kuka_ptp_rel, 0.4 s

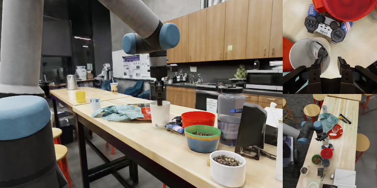R joints -196 -80 113 -125 -87 43, 538 5 141, 7 4 -100, -85 -53 -8, 32. Camera -105 -403 291, 77 61 -15, 62 -79 -5

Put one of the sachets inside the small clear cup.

PTP_REL {A1 -0.02, A2 0.06, A3 0.02, A4 -0.08, A5 0.00, A6 -0.02}
GRIP(31.5)
